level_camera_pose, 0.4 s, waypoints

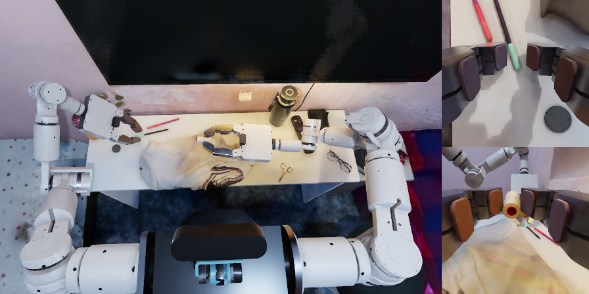R -64 1005 417, -99 -9 5, 5 -1 100, 26. L -389 1158 500, 50 86 1, -8 6 -100, 32. Camera 1181, 0 93 36, 100 0 0
R484751354401491505505499600026 L403789375550586501492506400032

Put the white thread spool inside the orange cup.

R483751354400492505505499600026 L398774377545589508518500402029
